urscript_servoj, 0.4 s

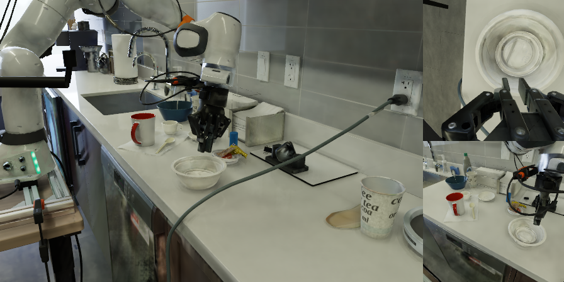R joints 12 38 -62 -109 24 119 22, 404 -431 115, -24 -7 -97, 96 15 -25, 21. Camera -41 -1238 451, 47 82 -33, 87 -50 0
servoj([0.2121, 0.6682, -1.0832, -1.8944, 0.4177, 2.0851, 0.3876])
rq_move(195)

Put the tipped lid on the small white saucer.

servoj([0.2355, 0.6504, -1.0820, -2.0229, 0.4226, 2.1360, 0.4245])
rq_move(196)
